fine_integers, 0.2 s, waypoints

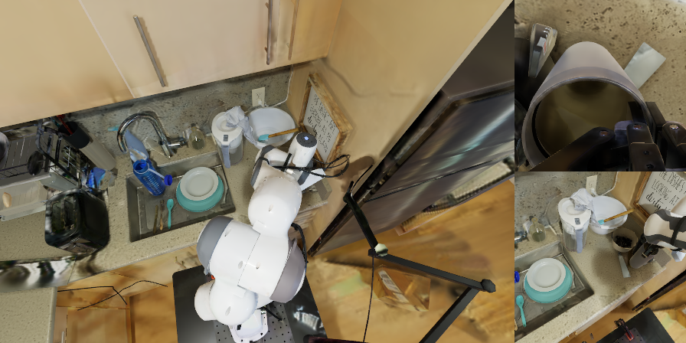R 385 -318 350, 9 3 -100, -27 96 0, 8. Camera -70 -39 1309, 49 -14 -86, -28 -96 0
38498,-31817,34965,-4169,30156,189,769

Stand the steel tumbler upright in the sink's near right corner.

38027,-31297,36521,-4012,30158,276,0
